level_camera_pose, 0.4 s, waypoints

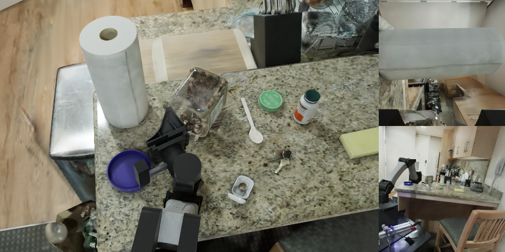R -43 694 499, -49 -10 87, 7 -99 -7, 34. Camera 817, 0 83 56, 100 -1 0
R489674375451490587507401493034

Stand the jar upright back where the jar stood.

R495677380453493588508400497034
